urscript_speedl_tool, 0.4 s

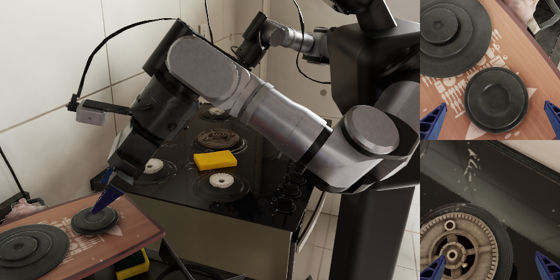R 20 397 1250, -63 76 -14, -22 0 97, 82. L -191 340 551, -66 75 -7, -10 0 100, 94. Camera 521, 0 40 92, 100 1 0

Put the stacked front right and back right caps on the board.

speedl(in_tool([0.000, 0.000, 0.000, 0.00, 0.00, 0.00]), a=5) # right
rq_move(51) # right
speedl(in_tool([0.021, 0.001, -0.154, 0.00, 0.01, 0.00]), a=5) # left
rq_move(21) # left
